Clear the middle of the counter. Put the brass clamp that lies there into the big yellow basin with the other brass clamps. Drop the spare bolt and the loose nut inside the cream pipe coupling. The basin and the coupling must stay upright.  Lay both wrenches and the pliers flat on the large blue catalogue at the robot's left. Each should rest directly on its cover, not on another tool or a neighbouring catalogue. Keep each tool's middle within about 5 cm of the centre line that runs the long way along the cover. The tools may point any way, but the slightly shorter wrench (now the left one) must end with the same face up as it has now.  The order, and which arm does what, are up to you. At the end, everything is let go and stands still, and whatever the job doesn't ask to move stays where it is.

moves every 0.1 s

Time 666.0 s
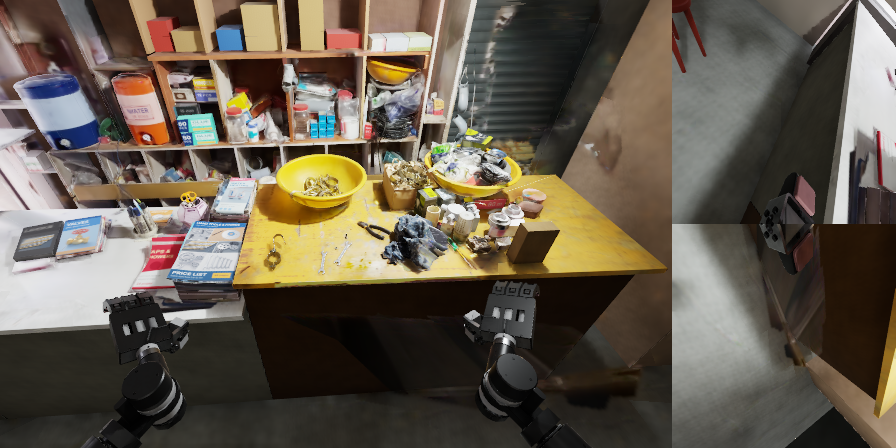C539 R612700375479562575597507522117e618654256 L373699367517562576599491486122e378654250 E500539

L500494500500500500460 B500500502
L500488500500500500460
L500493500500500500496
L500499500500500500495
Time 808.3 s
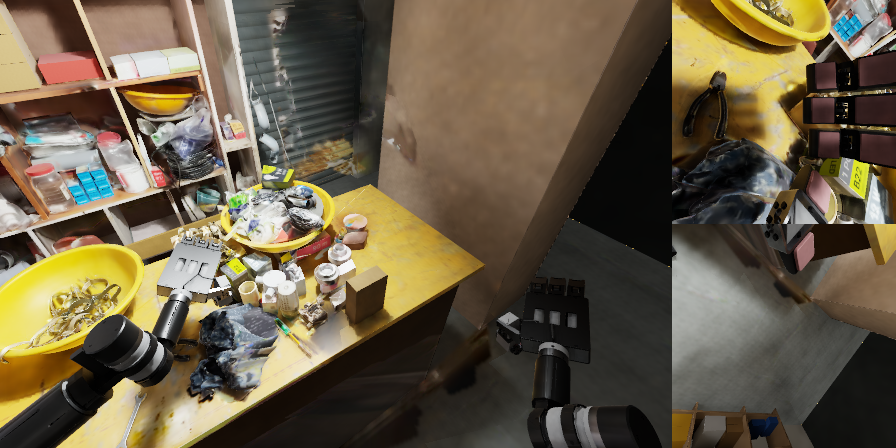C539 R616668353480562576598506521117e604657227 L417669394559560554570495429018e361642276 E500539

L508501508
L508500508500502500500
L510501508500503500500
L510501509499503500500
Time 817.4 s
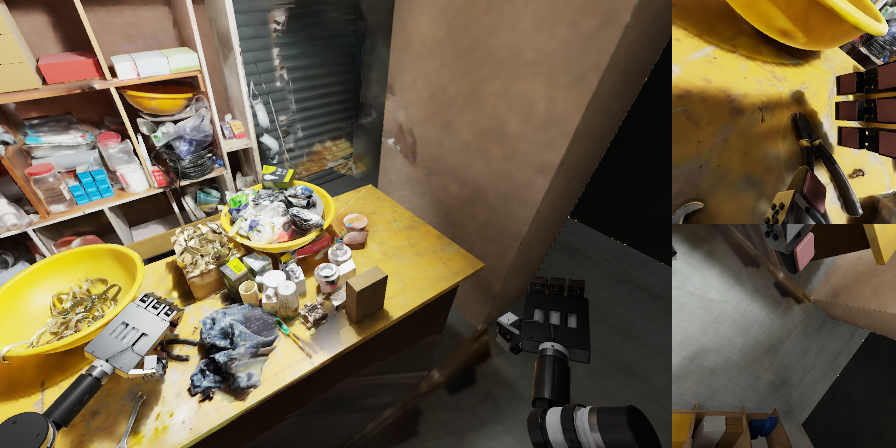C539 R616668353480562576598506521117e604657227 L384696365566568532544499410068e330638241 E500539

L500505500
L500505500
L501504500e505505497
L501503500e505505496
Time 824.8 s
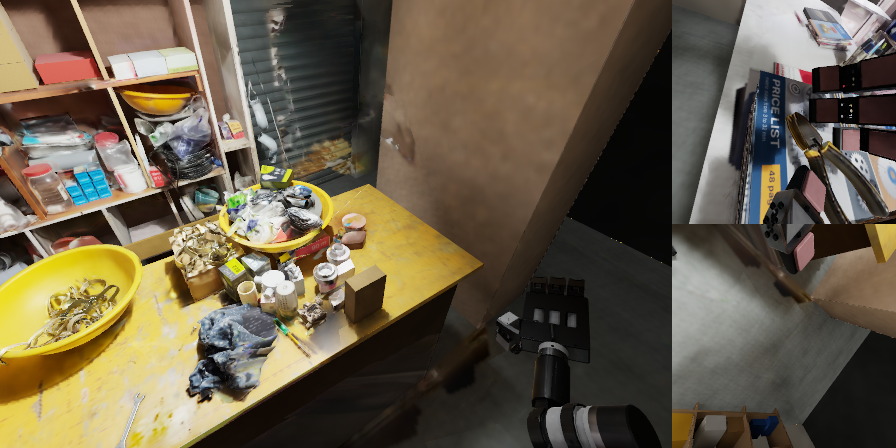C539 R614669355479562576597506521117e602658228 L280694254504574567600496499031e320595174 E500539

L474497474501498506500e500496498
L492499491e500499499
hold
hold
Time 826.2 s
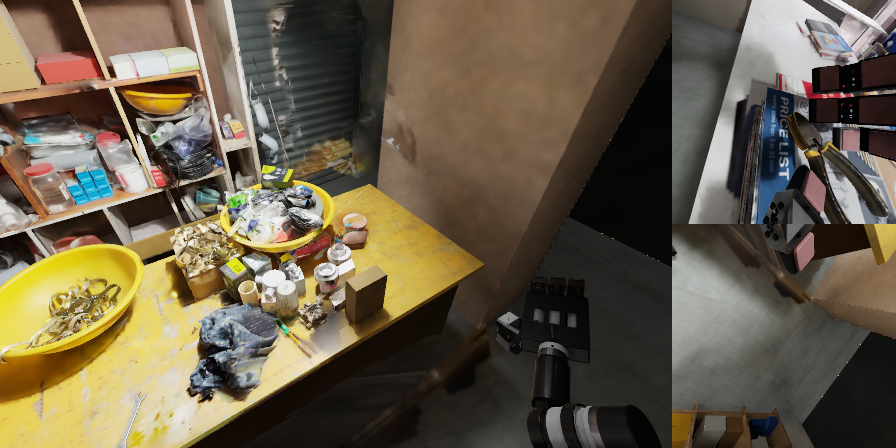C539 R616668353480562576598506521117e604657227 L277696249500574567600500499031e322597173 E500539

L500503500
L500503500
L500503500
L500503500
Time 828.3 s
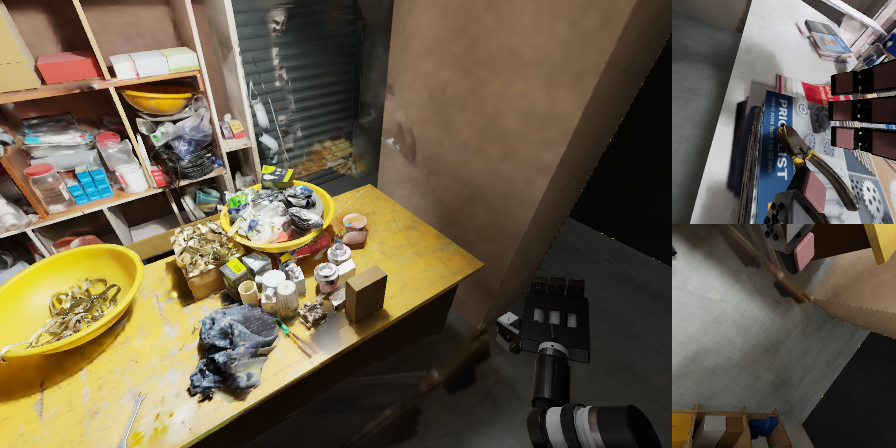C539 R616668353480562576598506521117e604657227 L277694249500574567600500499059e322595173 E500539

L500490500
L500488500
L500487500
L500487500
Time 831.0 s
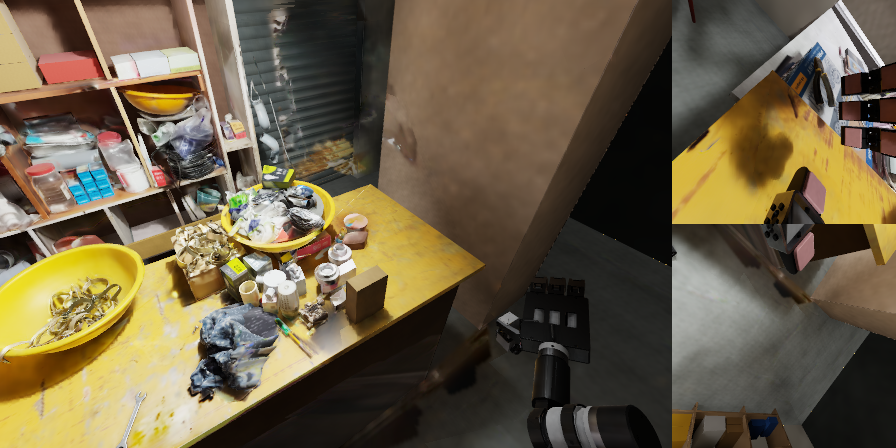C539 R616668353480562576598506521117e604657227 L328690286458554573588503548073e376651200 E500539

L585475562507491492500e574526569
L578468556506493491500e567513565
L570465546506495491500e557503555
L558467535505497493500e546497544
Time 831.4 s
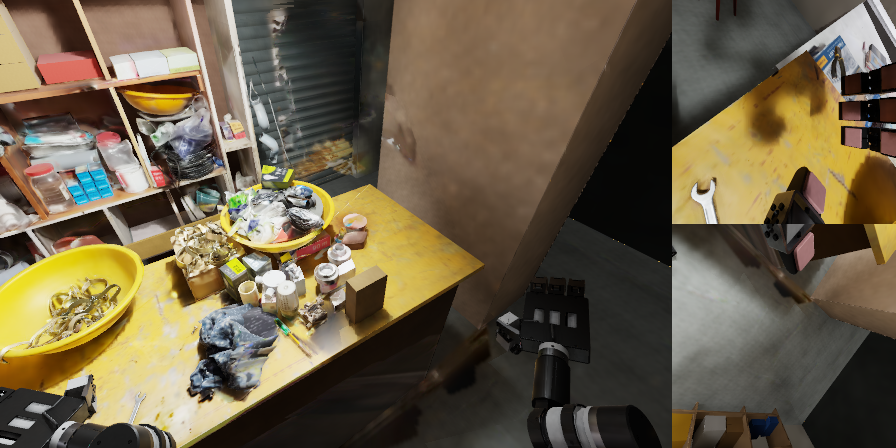C539 R616668353480562576598506521117e604657227 L359677308457553573582489556073e402657225 E500539

L543473525503499495500e534495532
L525483514502499497500e520496519
L510493506e508498508
L503498502
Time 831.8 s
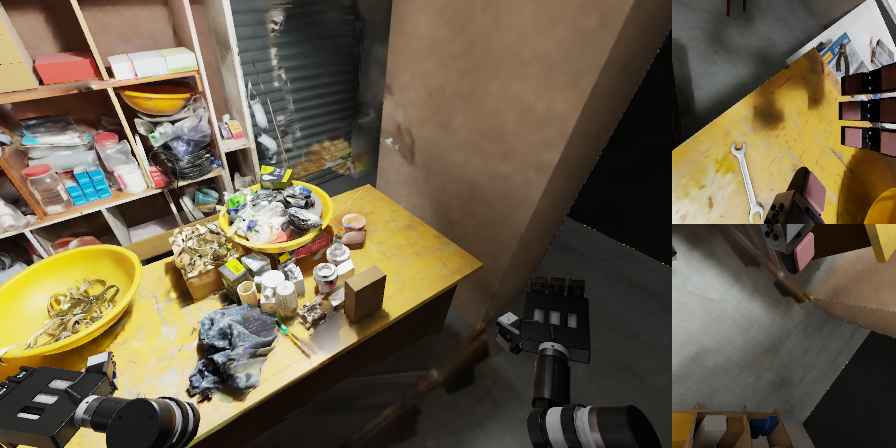C539 R614669354479562576597506521117e602658228 L366672314458553574581484557073e408656234 E500539

hold
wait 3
L508505504500501498500e501500503
L528517514502502494500e504499513
L549529524505503490500e507498524
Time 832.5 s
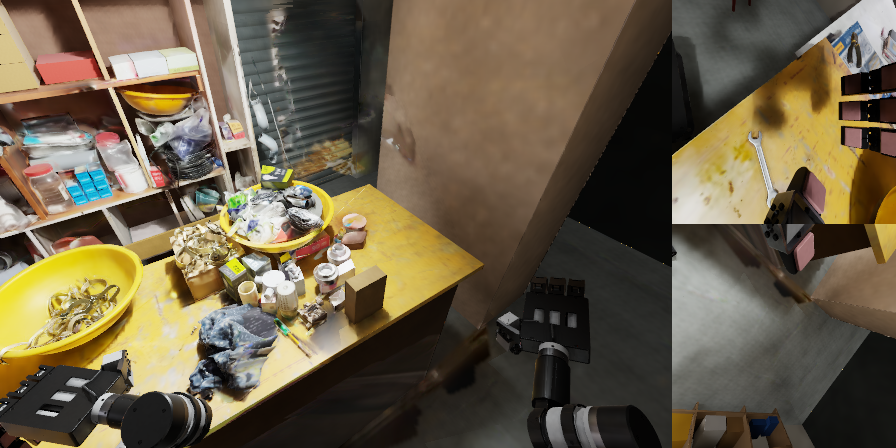C539 R615668353480562576598506521117e604657227 L377677318463553576580477555073e411655238 E500539

L562534526505503489500e509496532
L564533522505501490500e510493537
L554526516505499492500e509491537
L540519510504497496500e508491534
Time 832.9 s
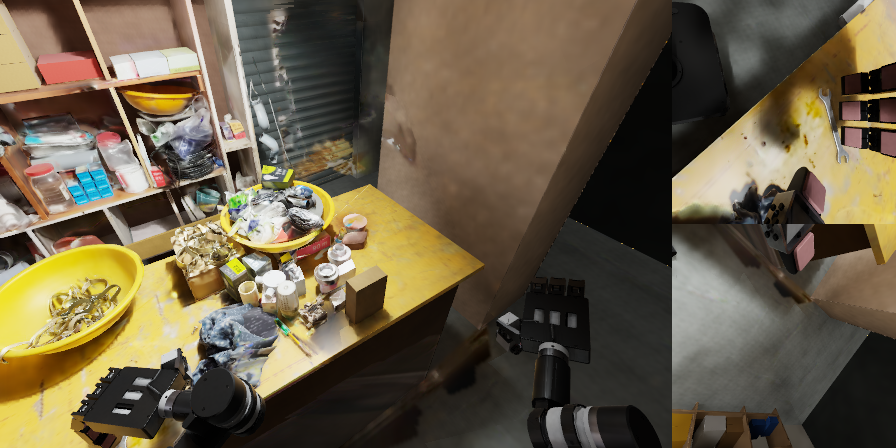C539 R616668353480562576598506521117e604657227 L401690326470551581576462553073e414652252 E500539

L526512506503497499500e507491528
L512505504502498500500e504494516
L504501502e502498506
hold
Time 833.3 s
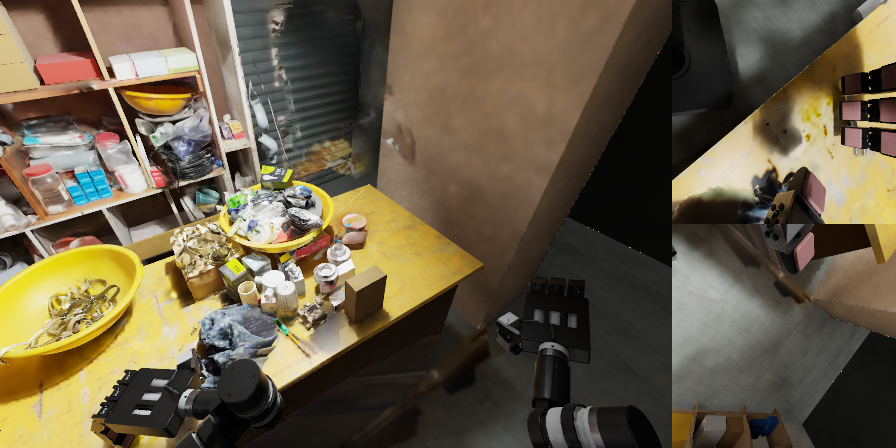C539 R616668353480562576598506521117e604657227 L406693328468549581574460554073e416650258 E500539

hold
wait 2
L500502500
L500503499
L500503499
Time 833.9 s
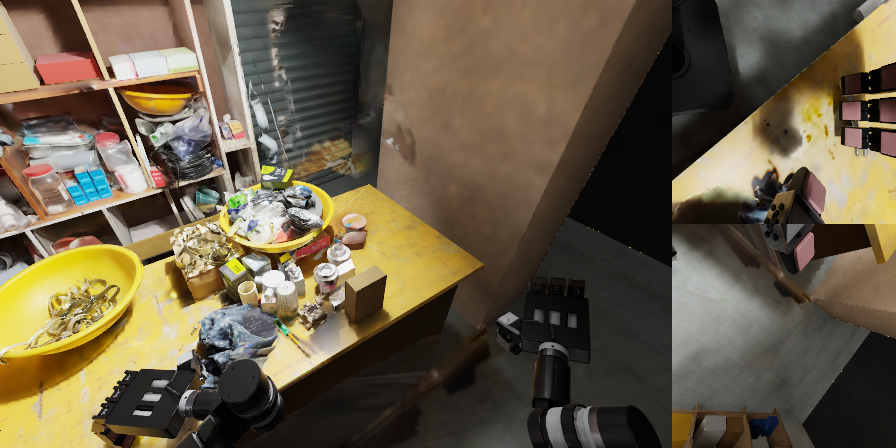C539 R616668353480562576598506521117e604657227 L406693327468549581574460554073e416650258 E500539

L500504500
L500503500
L500502500
L500503500e496500505
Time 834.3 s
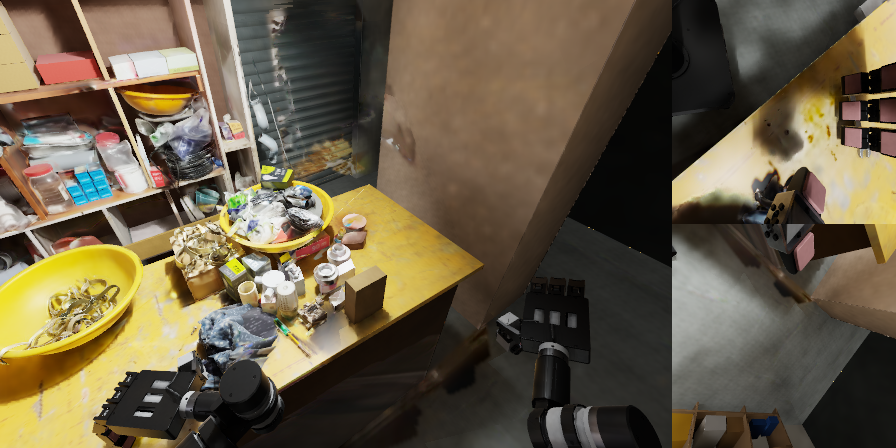C539 R616668353480562576598506521117e604657227 L407695327468549581574460554073e416650258 E500539

L500503500e496500505
L500502501
hold
L500501500
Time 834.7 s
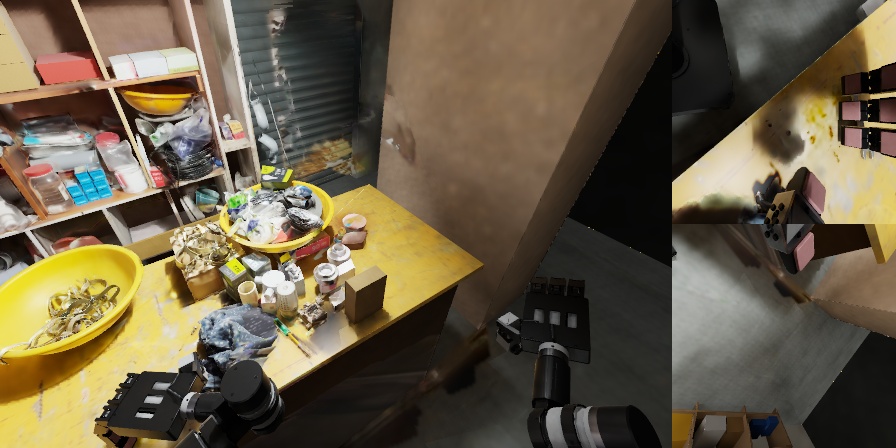C539 R616668353480562576598506521117e604657227 L407696327468549581574460554073e415650259 E500539

L500502500
L500502500
L500502500
L500503500
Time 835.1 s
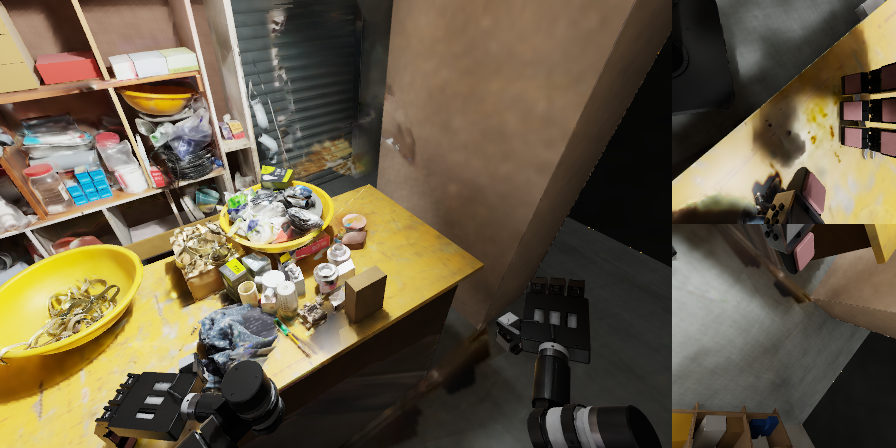C539 R616668353480562576598506521117e604657227 L406696327468549581574460554073e415650259 E500539

L500503500
hold
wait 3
L499501500
L497501500
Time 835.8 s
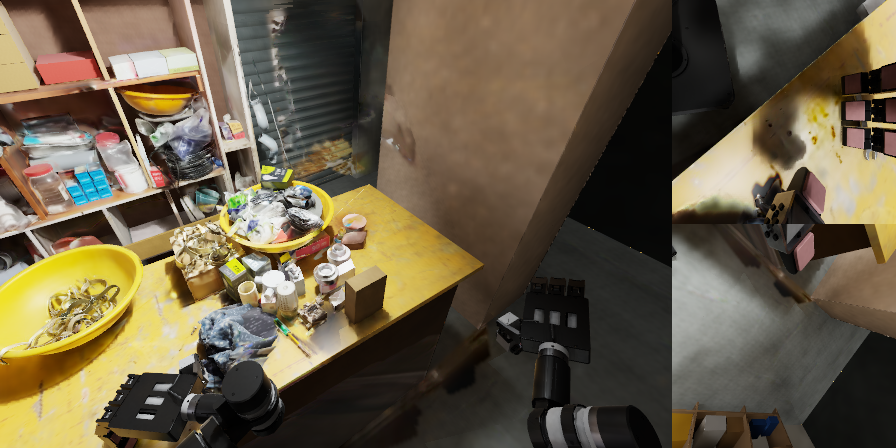C539 R616668353480562576598506521117e604657227 L406697327468549581574460553073e415650259 E500539

L492501498
L487501497499499500500
L491501498
L491500499500497500500
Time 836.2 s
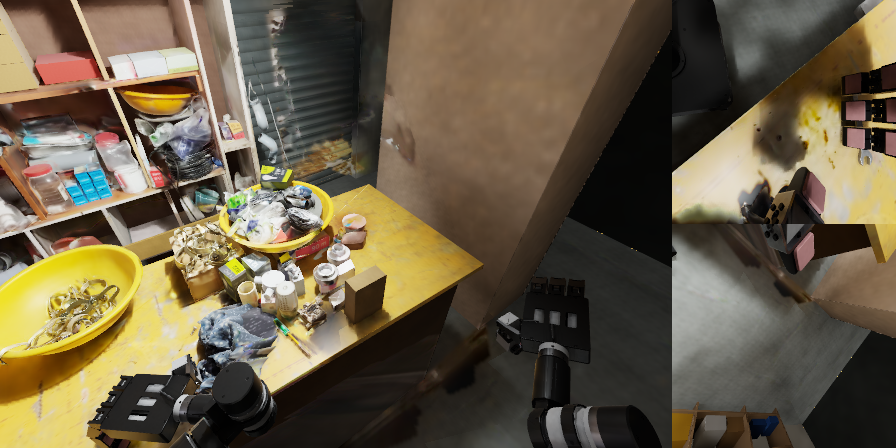C539 R616668353480562576598506521117e604657227 L402697327467550580574460555073e412651259 E500539

L487500499500496500500
L490500500500497500500
L490500500500496500500
L487500500500495500500
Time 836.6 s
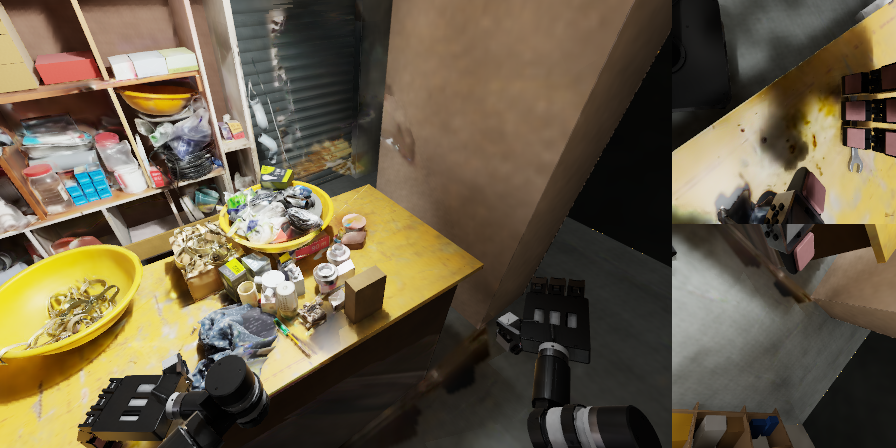C539 R616668353480562576598506521117e604657227 L397697326462550578570460559073e410651260 E500539

L490500500500496500500
L491500500500496500500
L489500500500496500500
L489500500500496500500
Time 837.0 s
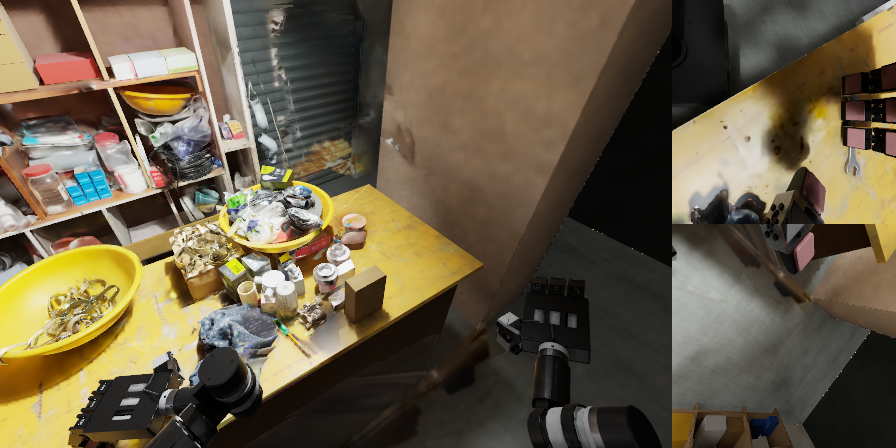C539 R616668353480562576598506521117e604657227 L393697326457550576566460563073e409651262 E500539

L490501499500497500500
L491501499500498500500
L492500499500498500500
L493500499500498500500
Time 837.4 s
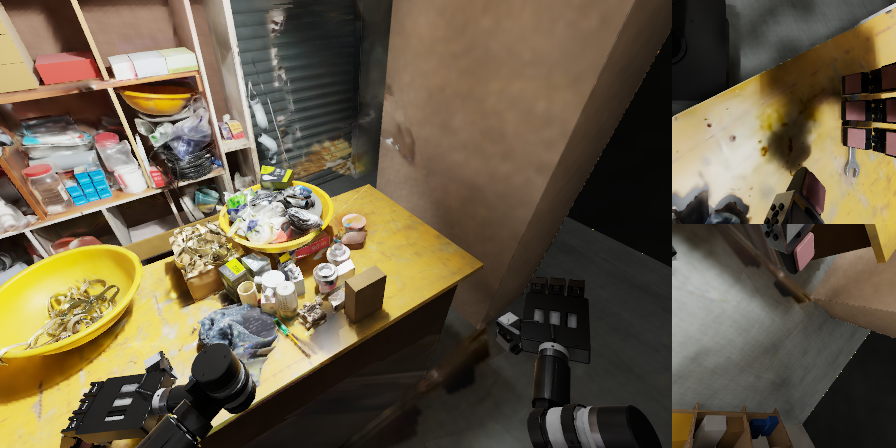C539 R616668353480562576598506521117e604657227 L389697326455549574564460566073e407651262 E500539

L496500499
L496500499
L495500499
L495500499e502501494
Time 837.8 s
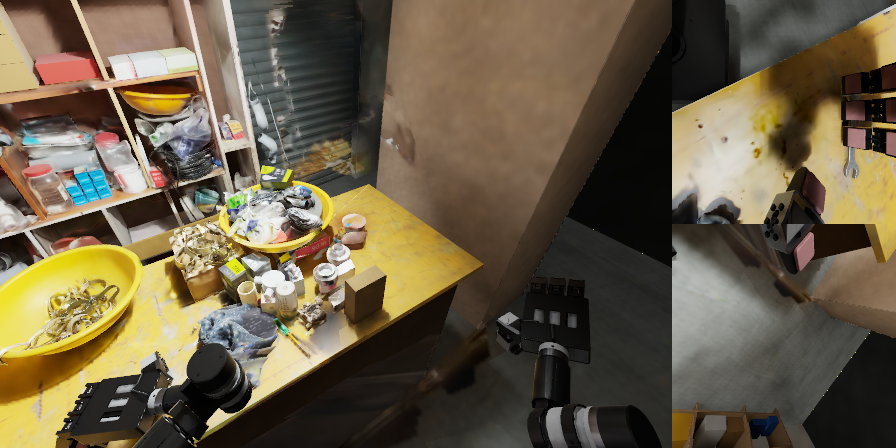C539 R616668353480562576598506521117e604657227 L387697325454549574564460566073e406652262 E500539

L495500499e503501494
L496501498
L496501499
L497501499
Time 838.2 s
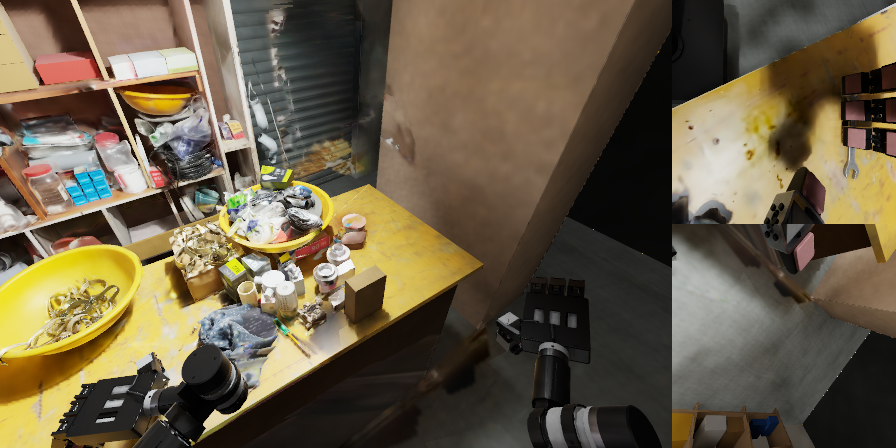C539 R616668353480562576598506521117e604657227 L385697325454549574564460566073e406652260 E500539

L497500499
L497500499
L498500499
L498500499
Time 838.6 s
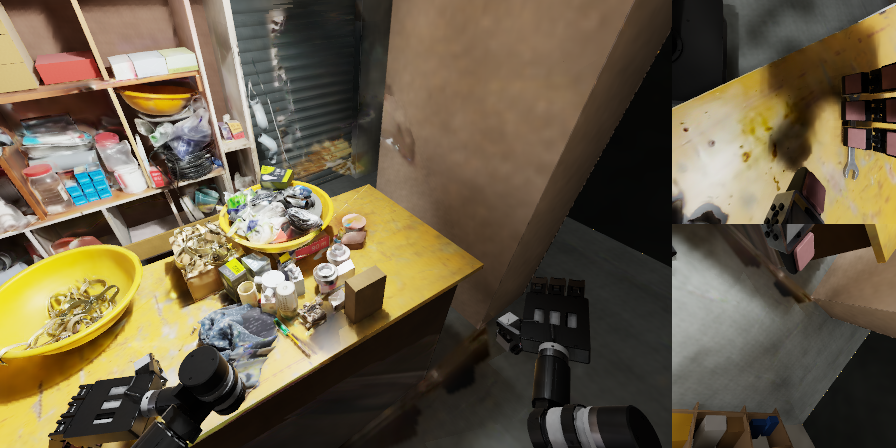C539 R616668353480562576598506521117e604657227 L385697324454550574564460566073e405653259 E500539

L497500500
L497500500
L498501499
L498501499
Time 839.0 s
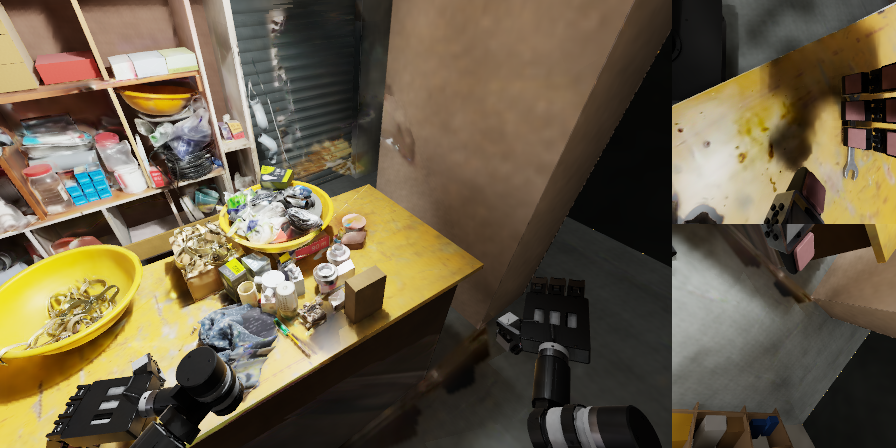C539 R616668353480562576598506521117e604657227 L383697324454549574564460566073e404653259 E500539

L497500499
L497500499
L498500500e503500497
L498500500e504500497
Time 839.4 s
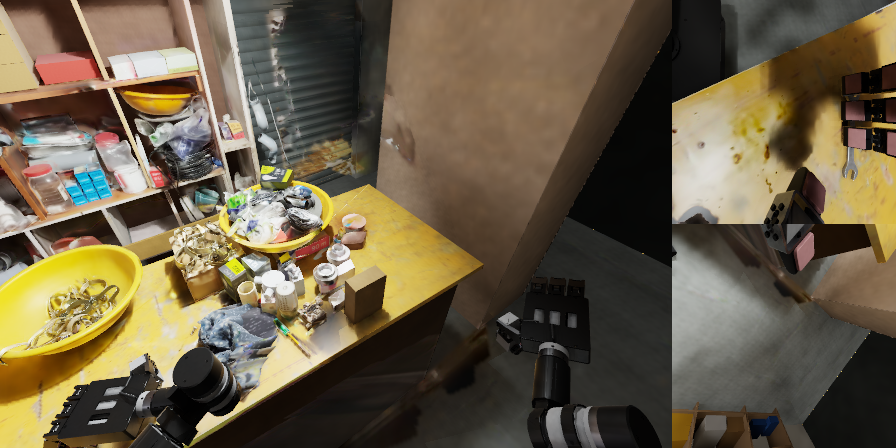C539 R616668353480562576598506521117e604657227 L382697324454549574564460566073e404653258 E500539

L498501499
hold
hold
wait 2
L496500500500498500500
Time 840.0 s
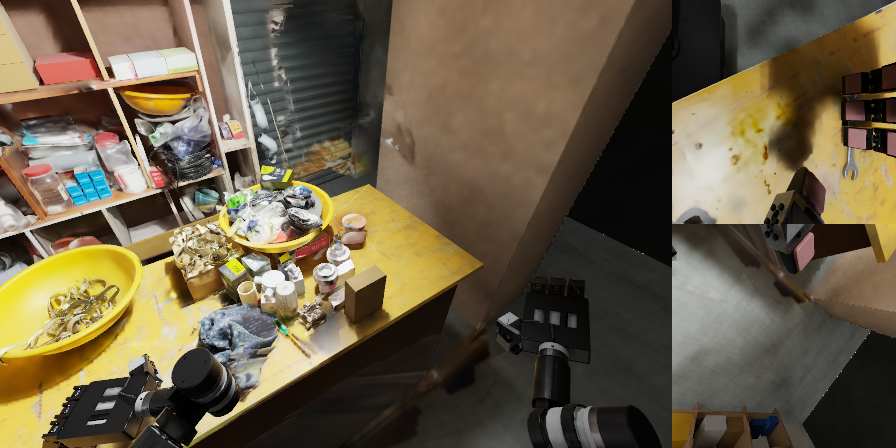C539 R616668353480562576598506521117e604657227 L382697324454549574563460566073e404653258 E500539

L492500501
L489500500500497500500
L487500499500495500500
L488500500500496500500
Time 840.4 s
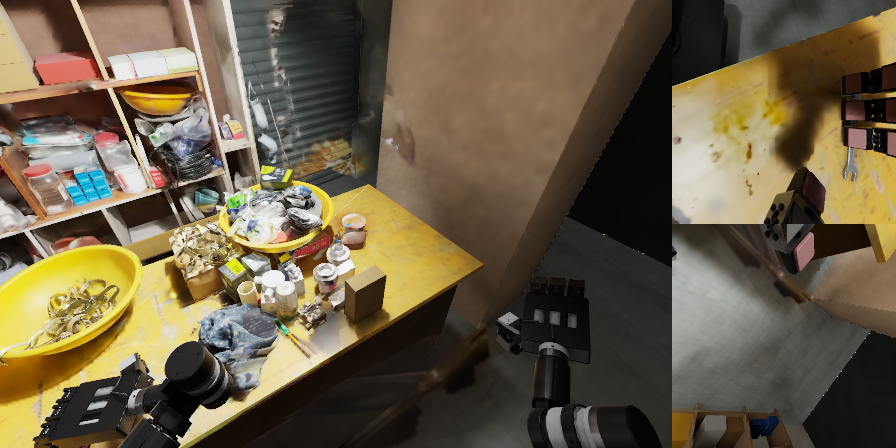C539 R616668353480562576598506521117e604657227 L377697324450549571560460570073e402653259 E500539

L488500500500497500500
L487501499500496500500
L488501499500496500500
L488500499500496500500
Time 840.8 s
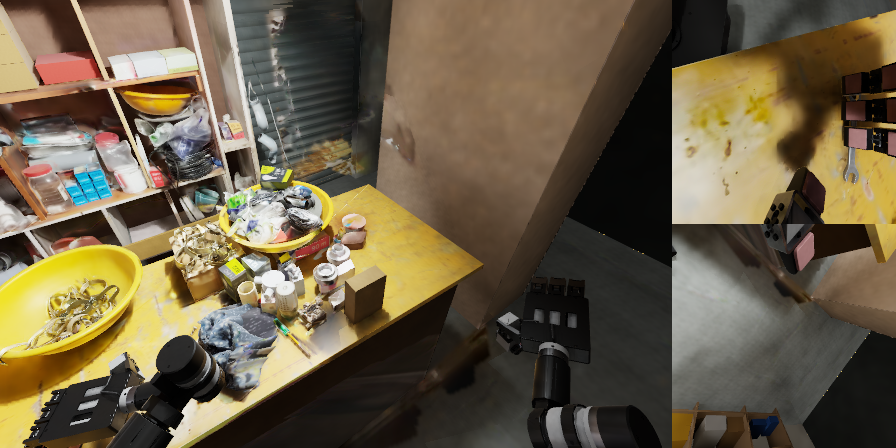C539 R616668353480562576598506521117e604657227 L372697323446549568556460573073e400653261 E500539

L487500499500496500500
L488500500500497500500
L488500499
L487500497500498500500
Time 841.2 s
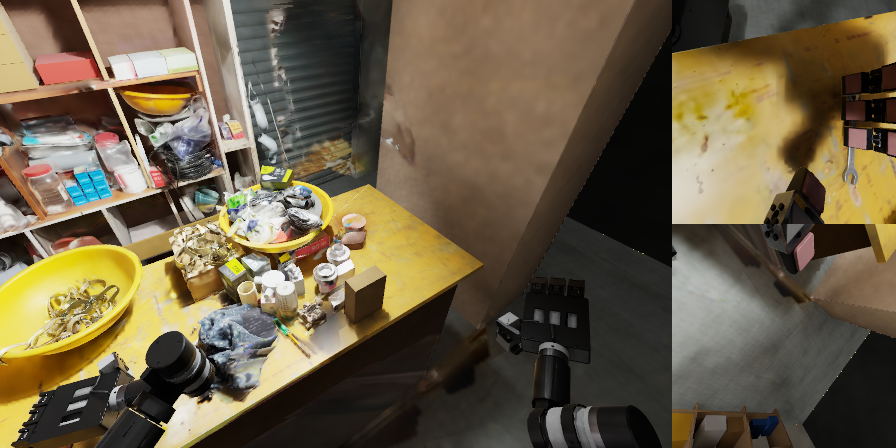C539 R616668353480562576598506521117e604657227 L366697323443549566553460575073e397653261 E500539

L489500497
L489500498
L487500497500499500500
L489500497
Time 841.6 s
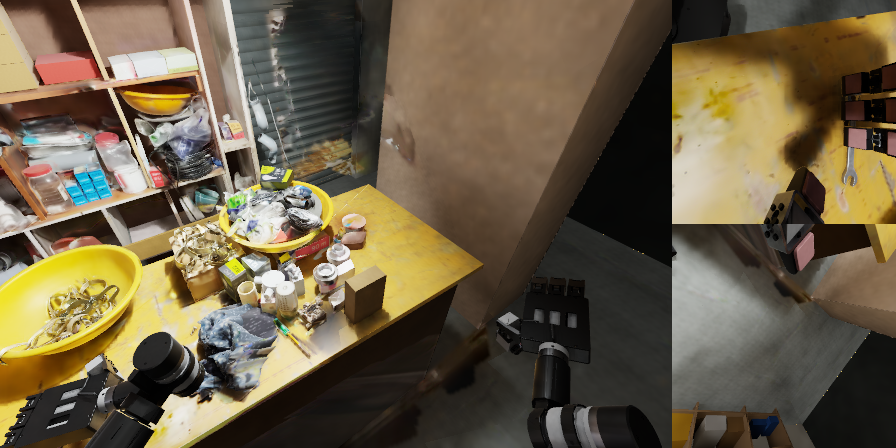C539 R616668353480562576598506521117e604657227 L361697321442549565552460576073e393654260 E500539

L489501498500499500500
L487501497500498500500
L489500497
L489500498
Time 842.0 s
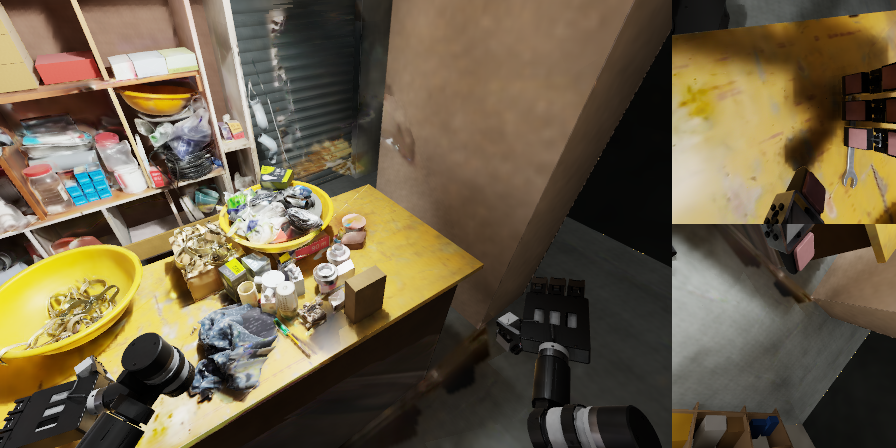C539 R616668353480562576598506521117e604657227 L357697320441549564550460577073e390654259 E500539

L487500498500499500500
L489500498
L489500497500499500500
L487500497500498500500
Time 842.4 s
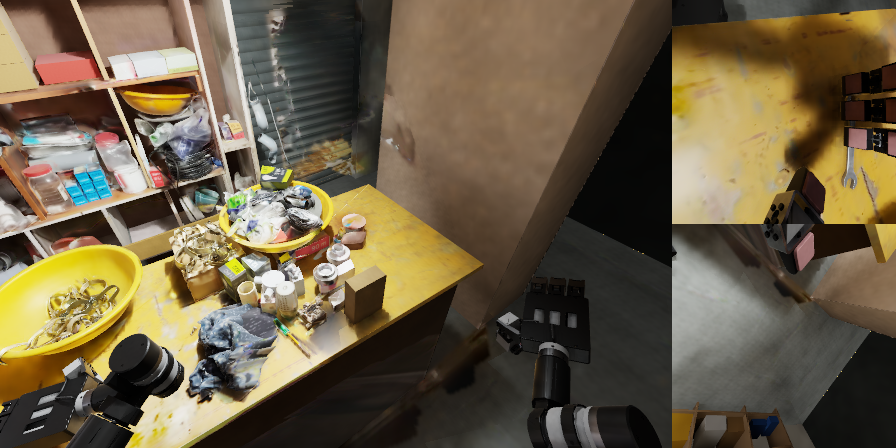C539 R614669354479562576597506521117e602658228 L350698320440549563549460578073e385655259 E500539

L489500498
L489500498
L488501497
L490501497
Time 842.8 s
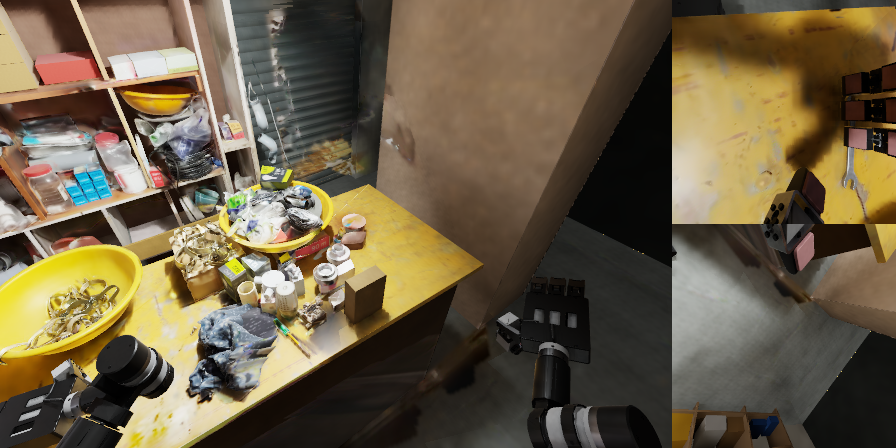C539 R614669354479562576597506521117e602658228 L345698319439549563548460578073e382655257 E500539

L491500497
L490500497
L491500498
L493500498e500501497
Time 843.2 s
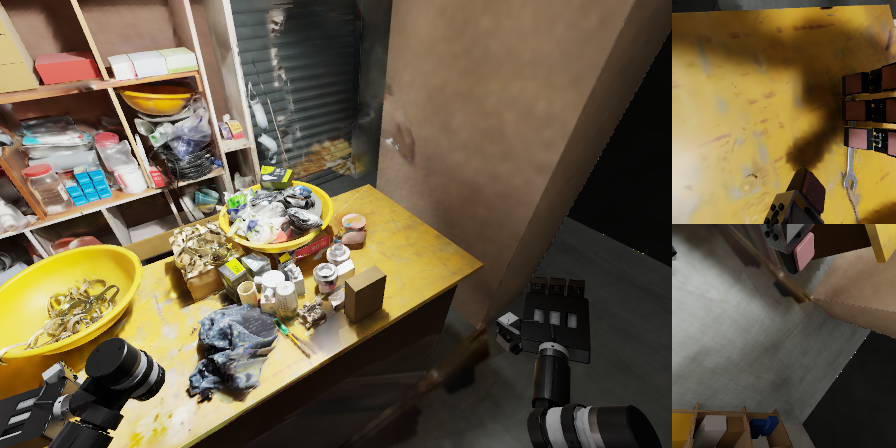C539 R614669354479562576597506521117e602658228 L341698317439549562548460578073e380655256 E500539

L493500498
L494501498
L494500498
L494500498
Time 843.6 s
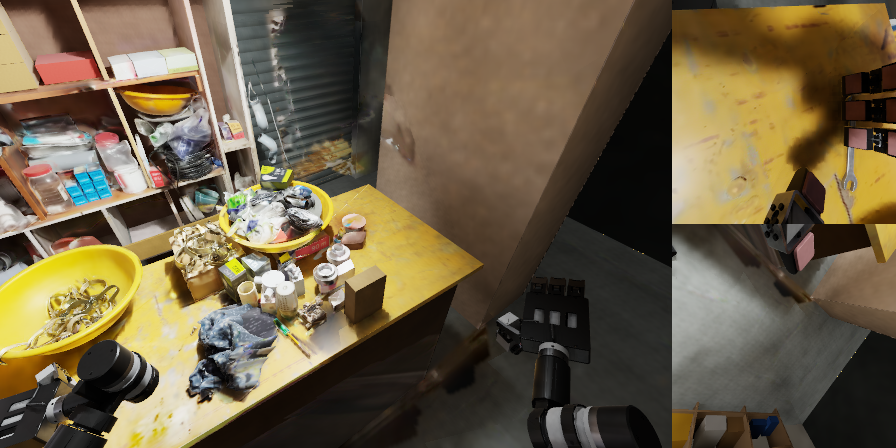C539 R614669354479562576597506521117e602658228 L338698317439549562548460578073e379656254 E500539

L495500499
L496500499
L497501499
L497501499
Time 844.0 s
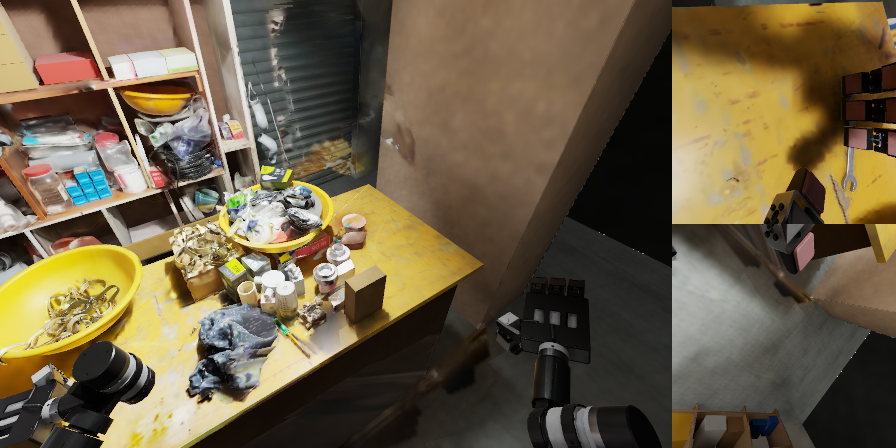C539 R614669354479562576597506521117e602658228 L337698316439549563548460578073e378656254 E500539

L497500499
L497500499
L497500499
L497500500
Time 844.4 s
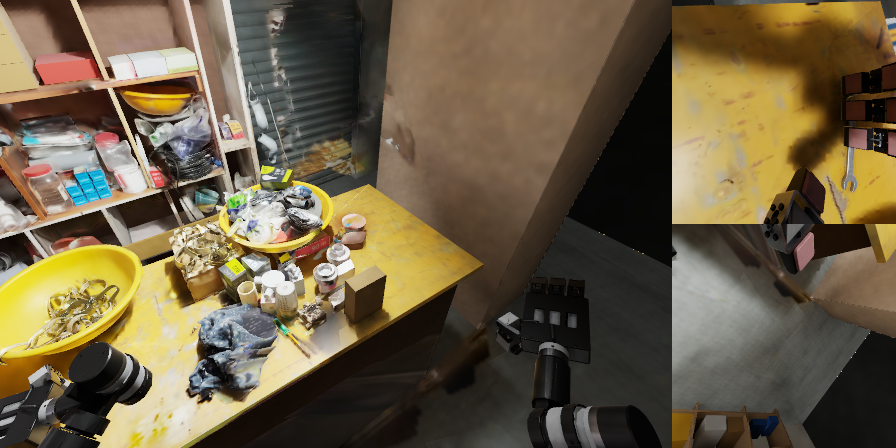C539 R614669354479562576597506521117e602658228 L336698316439549562548460578073e377656253 E500539

L498500500
L498500499
L497500499
L497500499
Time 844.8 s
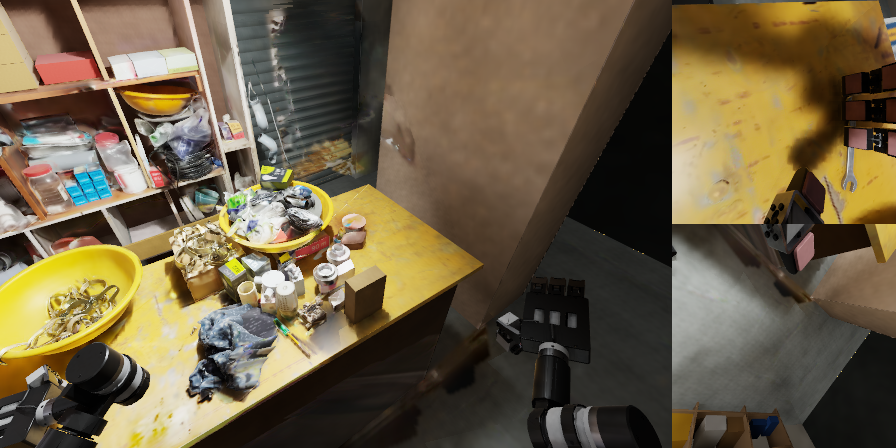C539 R614669354479562576597506521117e602658228 L335698315439549562548460578073e376656253 E500539

L498500500
L498501500
L498501499
L497500499
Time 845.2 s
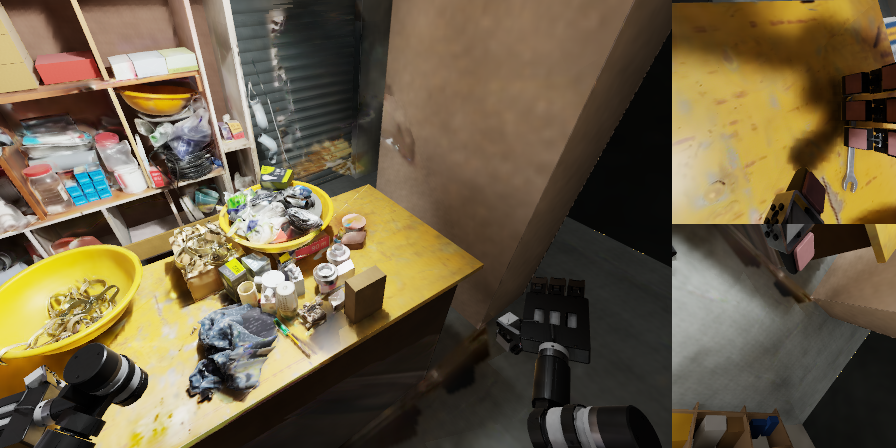C539 R614669354479562576597506521117e602658228 L334698315439549562548460578073e376656253 E500539

L498500499
hold
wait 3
L502495501
L505490502
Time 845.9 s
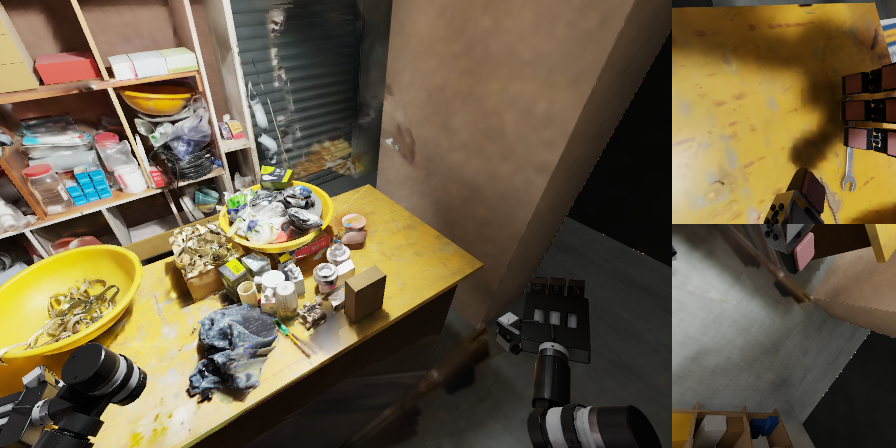C539 R616668353480562576598506521117e604657227 L336696315440550562548460578073e377655252 E500539

L504493506500502500500
L502498509500504500500
L501500508500504500500
L501500507500504500500
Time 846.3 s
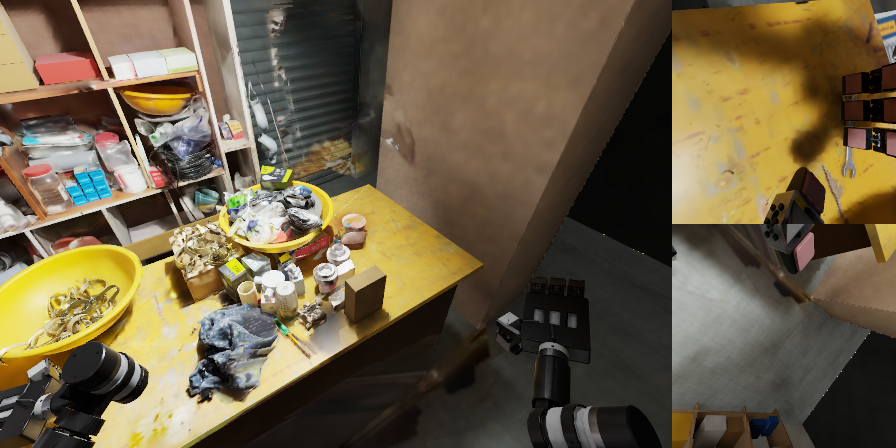C539 R616668353480562576598506521117e604657227 L337695318443550565552460576073e377655252 E500539

L501499506500503500500
L501499505500503500500
L501499506
L501500505500502500500
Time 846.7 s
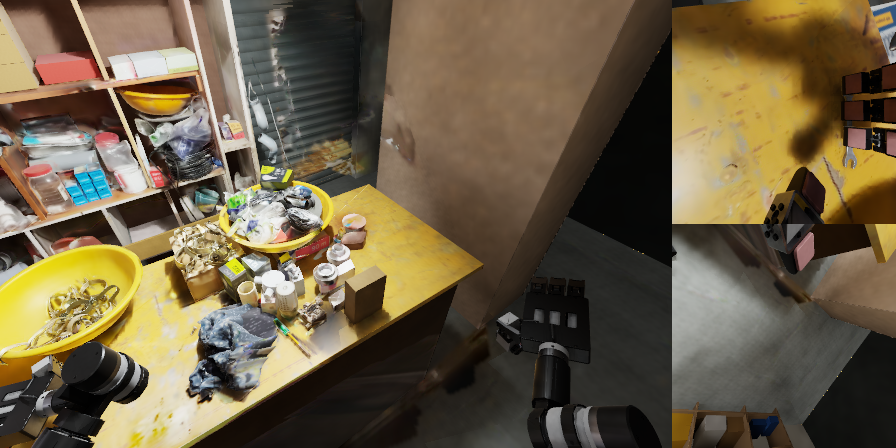C539 R616668353480562576598506521117e604657227 L337694320446550568555460573073e377655252 E500539

L501500504
L501500503500502500500
L501500504
L500500503500501500500
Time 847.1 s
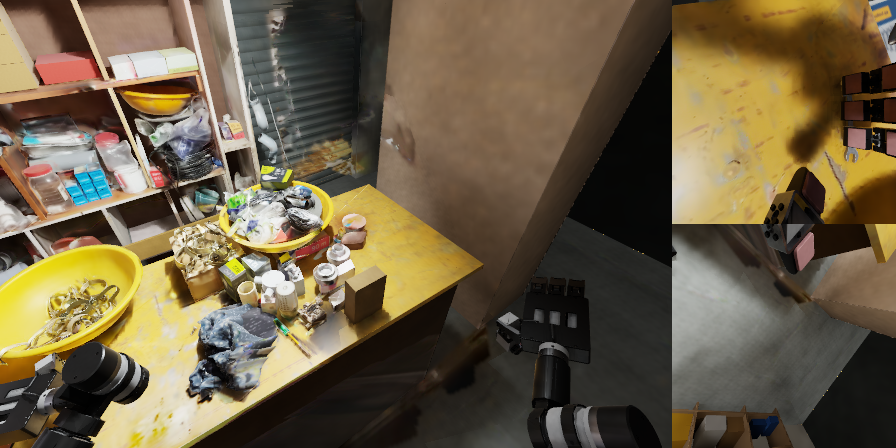C539 R616668353480562576598506521117e604657227 L337694322447550569557460572073e376655253 E500539

L500501501
L500502500
L500502500
L500502500
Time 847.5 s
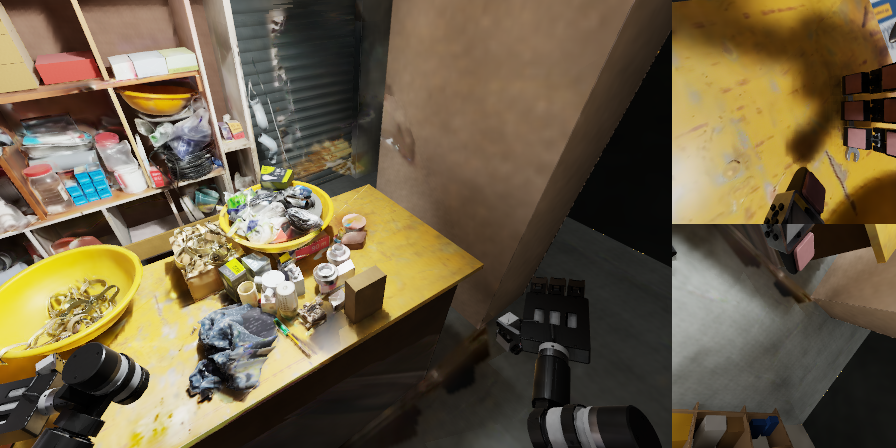C539 R616668353480562576598506521117e604657227 L337695322448550569557460572073e376655252 E500539

L500503500
L500503500
L500502500
L501502500
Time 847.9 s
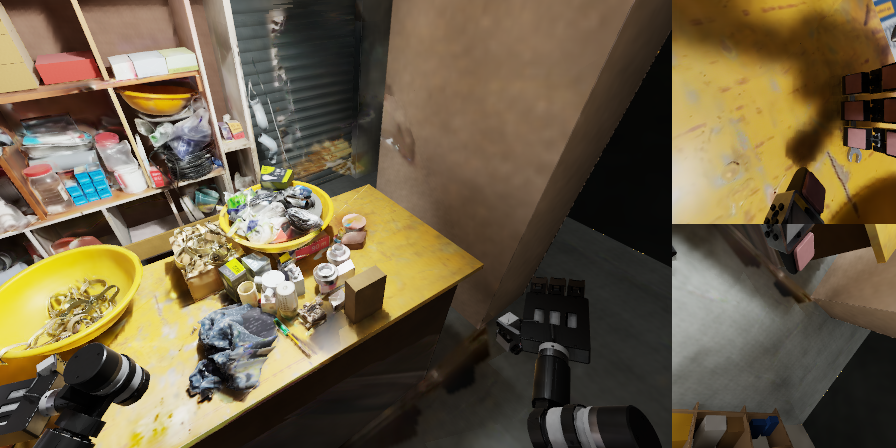C539 R616668353480562576598506521117e604657227 L337696322448550569557460572073e376655252 E500539

L501502501
L500502501
L500502500
L500503500
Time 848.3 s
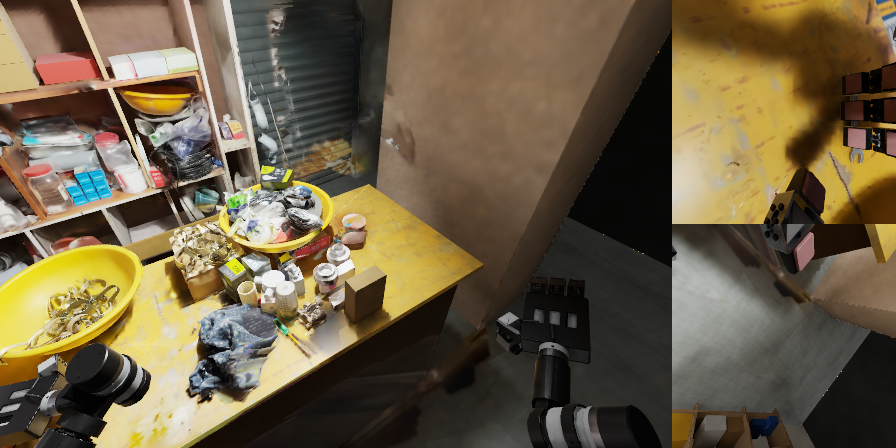C539 R616668353480562576598506521117e604657227 L337697322448550569557460572073e377655252 E500539

hold
hold
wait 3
L497500500
L493500499
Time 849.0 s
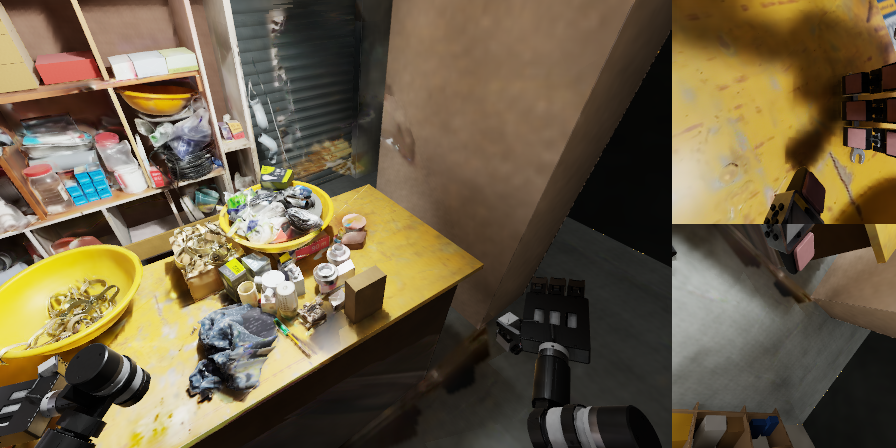C539 R616668353480562576598506521117e604657227 L336697322448550569557460572073e376655252 E500539

L489500498
L487500497
L491500498
L491500497500501500500
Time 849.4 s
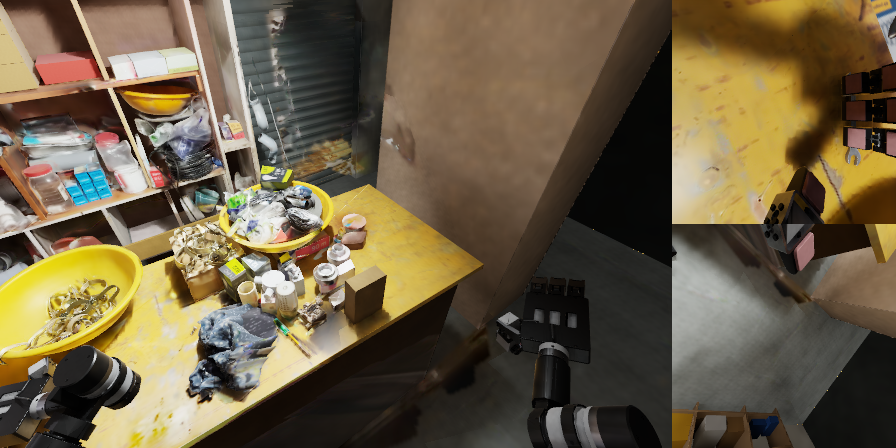C539 R616668353480562576598506521117e604657227 L332697321448550569557460571073e373655250 E500539

L488500495
L491500496500501500500
L492500496500502500500
L488500495
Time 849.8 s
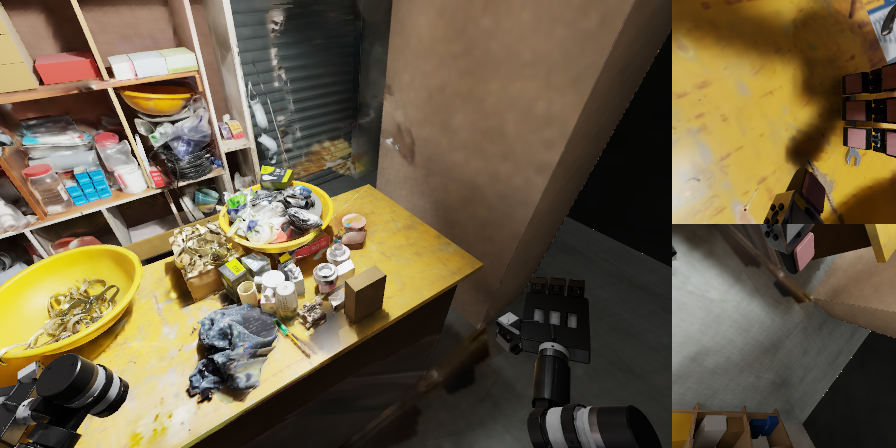C539 R614669354479562576597506521117e602658228 L326698320450550571559460570073e368656247 E500539

L491500496
L492500496500501500500
L488500495500502500500
L491500496
